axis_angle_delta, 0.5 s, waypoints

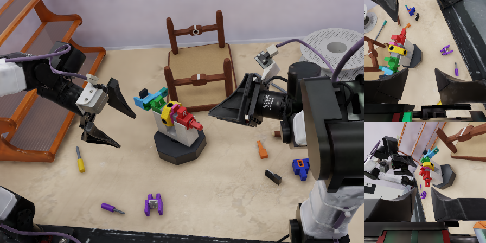R 267 -120 160, 34 94 -9, 52 -27 -81, 41. L 224 97 152, -12 -83 -55, -93 29 -23, 77. Camera -250 -196 701, 65 21 -73, 14 -98 -16

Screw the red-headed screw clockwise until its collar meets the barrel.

right position: -0.8 1.8 1.5; rotation: -0.51 -0.86 -0.03 38.1; gripper: 4.0
left position: 0.0 0.0 0.0; rotation: 0.21 0.97 0.12 0.1; gripper: 7.7
